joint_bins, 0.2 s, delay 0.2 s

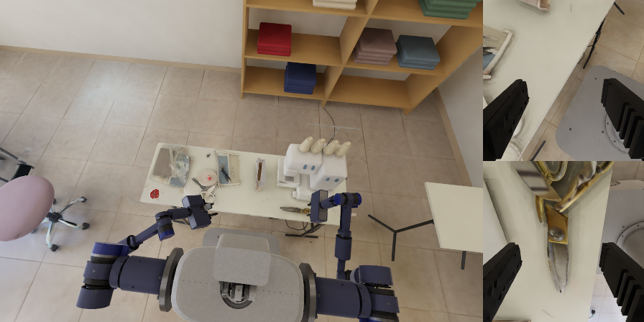R joints -90 73 96 -121 30 116 103, 381 -342 78, 7 17 -98, -100 6 -6, 48. L joints 83 67 -42 -130 -24 70 0, 307 155 166, 35 -62 -70, -87 -50 1, 46. Camera 19 9 1312, 44 3 -90, 11 -99 2

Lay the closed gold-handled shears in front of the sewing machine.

done
